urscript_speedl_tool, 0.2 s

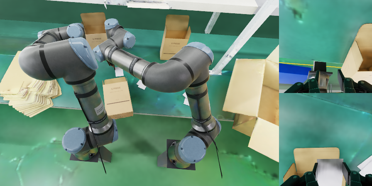R -124 842 646, 4 98 -18, 98 0 19, 52. L -319 839 561, 13 71 -69, 98 0 19, 40. Camera 955, 2 88 47, 100 -2 0

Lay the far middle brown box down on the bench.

speedl(in_tool([-0.015, -0.018, 0.175, 0.00, -0.33, -0.01]), a=5) # right
rq_move(134) # right
speedl(in_tool([-0.001, 0.002, 0.000, 0.00, 0.00, 0.00]), a=5) # left
rq_move(137) # left
